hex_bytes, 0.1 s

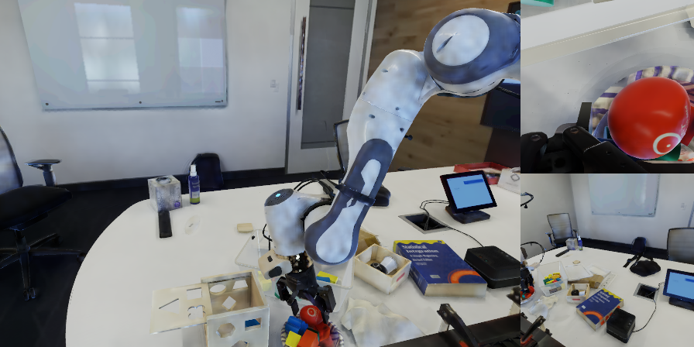R 142 613 610, 28 96 -2, 81 -24 -53, 80. Camera 667, 1 35 94, 100 -2 0

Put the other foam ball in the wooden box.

7FE7FD805800800800192
